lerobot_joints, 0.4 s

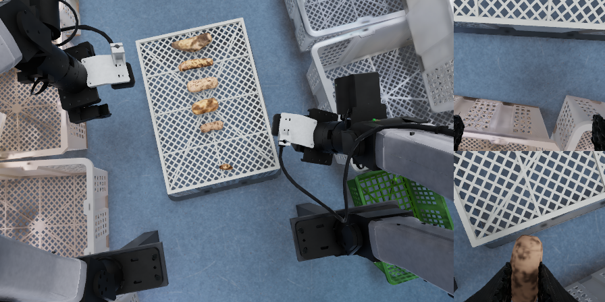R joints -3 89 19 -9 -22 -73, 200 -179 252, 19 35 -92, 95 -31 8, 20. L joints -2 117 74 -48 3 81, 354 208 296, -2 -6 -100, -99 -11 3, 93. Camera 143 -17 862, 9 -2 -100, -17 -98 1
{"right_j1.pos": -2.5, "right_j2.pos": 89.0, "right_j3.pos": 18.7, "right_j4.pos": -8.9, "right_j5.pos": -21.9, "right_j6.pos": -73.3, "right_grip.pos": 21, "left_j1.pos": -2.1, "left_j2.pos": 116.6, "left_j3.pos": 74.0, "left_j4.pos": -48.0, "left_j5.pos": 3.2, "left_j6.pos": 81.3, "left_grip.pos": 99}

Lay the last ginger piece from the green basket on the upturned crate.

{"right_j1.pos": 18.1, "right_j2.pos": 95.3, "right_j3.pos": 21.6, "right_j4.pos": -0.8, "right_j5.pos": -18.8, "right_j6.pos": -58.8, "right_grip.pos": 0, "left_j1.pos": 3.5, "left_j2.pos": 114.6, "left_j3.pos": 78.8, "left_j4.pos": -54.6, "left_j5.pos": 1.0, "left_j6.pos": 89.4, "left_grip.pos": 100}
